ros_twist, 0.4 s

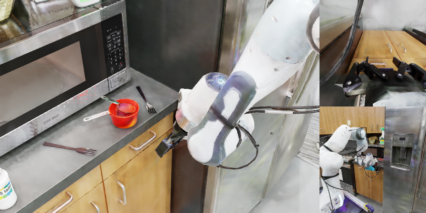R 661 77 -58, 42 6 -91, -12 99 1, 88. Camera 101 603 720, 59 -51 -63, -66 -75 0

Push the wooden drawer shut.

finished: true
